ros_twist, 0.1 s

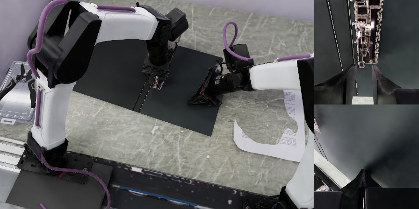R 291 -29 13, 10 65 -75, -13 -74 -66, 0. L 329 98 30, 16 -1 -99, -13 -99 -1, 23. Camera -111 -5 712, 46 10 -88, 22 -97 0

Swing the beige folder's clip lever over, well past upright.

right_twist: {linear: {x: 0.000, y: 0.000, z: 0.000}, angular: {x: 0.00, y: 0.00, z: 0.00}}
right_gripper: {position: 0.000}
left_twist: {linear: {x: 0.000, y: 0.000, z: 0.000}, angular: {x: 0.00, y: 0.00, z: 0.00}}
left_gripper: {position: 0.022}
